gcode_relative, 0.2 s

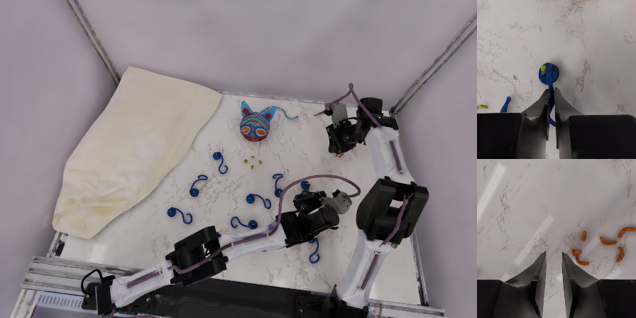R 512 -343 62, 37 30 -88, 58 -82 -3, 18. L 343 -249 39, 81 -37 -46, -58 -60 -55, 5. Camera 54 -30 864, 44 2 -90, 6 -100 1

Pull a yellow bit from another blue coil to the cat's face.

T1 G91 G1 X-21.4 Y13.2 Z6.6 A0.1 B2.7 C0.4 S19.4
T2 G91 G1 X0.0 Y0.0 Z0.0 A0.0 B0.0 C0.0 S0.0
